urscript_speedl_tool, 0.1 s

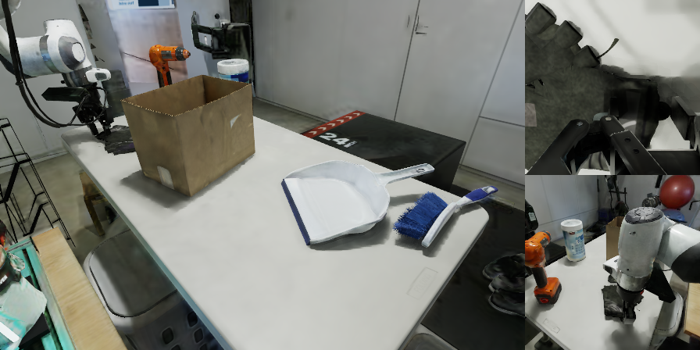R -565 413 946, 5 100 -1, -96 5 29, 53. Camera 438, -2 54 84, 100 3 0

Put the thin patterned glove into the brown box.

speedl(in_tool([-0.022, -0.014, -0.222, 0.00, 0.00, 0.00]), a=5)
rq_move(218)
